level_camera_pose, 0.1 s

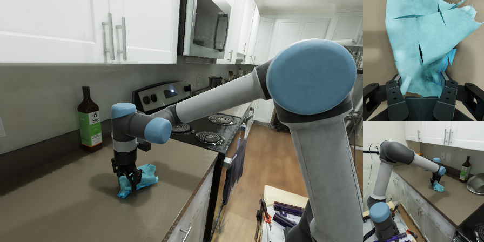R -171 454 531, 0 100 0, 83 0 -56, 55. Camera 480, 2 34 94, 100 -7 0
R457613383500600500583500444055

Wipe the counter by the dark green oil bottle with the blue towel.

R459613387500600500583500444048
